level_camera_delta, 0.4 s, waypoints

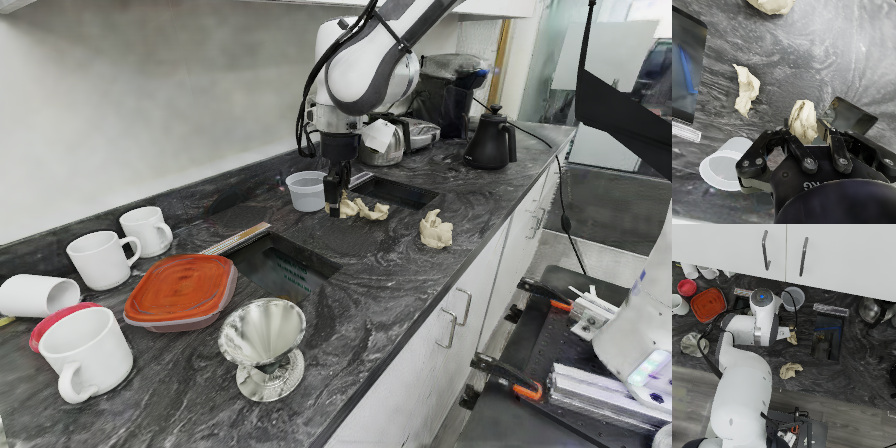R -6 319 629, -4 100 -2, -25 -3 -97, 52. Camera 402, -2 50 87, 100 4 0

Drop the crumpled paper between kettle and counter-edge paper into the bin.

R395525426501502495460
